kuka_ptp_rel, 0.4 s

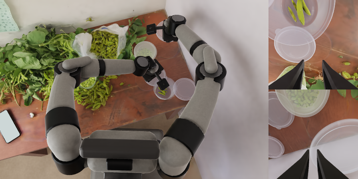R joints -75 25 -82 -59 11 22 -64, 545 -185 161, 0 -1 -100, 100 0 0, 13. L joints -62 8 -85 -88 -20 25 -70, 378 -102 90, -1 2 -100, -62 78 2, 33. Camera -27 -28 1186, 29 0 -96, 3 -100 1

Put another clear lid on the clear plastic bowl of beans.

R: GRIP(0.0)
L: PTP_REL {A1 0.86, A2 0.21, A3 -0.15, A4 1.20, A5 -0.63, A6 -1.05, A7 0.69}
L: GRIP(33.8)
